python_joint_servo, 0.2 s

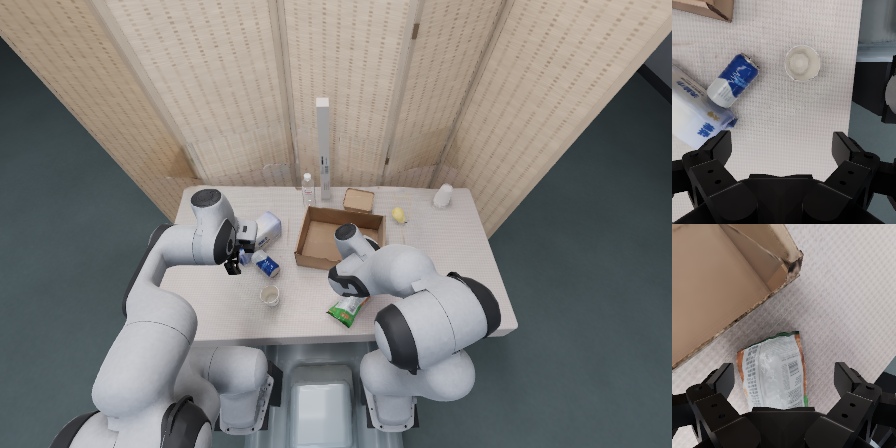R joints 8 -8 10 -158 -18 141 34, 342 -174 113, -6 -25 -97, -71 -67 22, 85. L joints 0 -41 0 -153 1 112 44, 330 251 310, 0 2 -100, -100 -1 0, 85. Camera -103 -47 1197, 54 -2 -84, -1 -100 1
right.servo_j([0.143, -0.144, 0.171, -2.765, -0.322, 2.458, 0.589])
right.gripper.move(0.085)
left.servo_j([-0.001, -0.711, 0.000, -2.676, 0.015, 1.962, 0.768])
left.gripper.move(0.085)

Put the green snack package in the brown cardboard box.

right.servo_j([0.141, -0.085, 0.176, -2.745, -0.367, 2.482, 0.583])
